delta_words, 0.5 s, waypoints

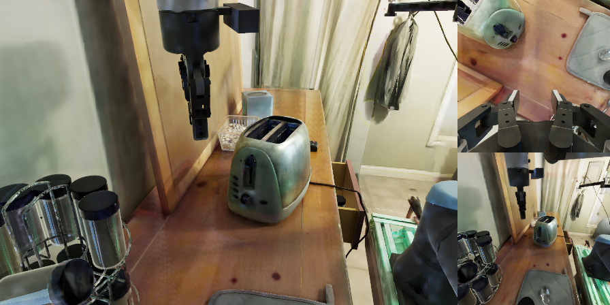R -51 149 418, -1 99 11, 21 11 -97, 43. Camera 437, -1 44 90, 100 3 0

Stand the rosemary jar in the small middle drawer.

R left 103 up 10 near 131 tipnear 4 cw 42 tipleft 14 open 15
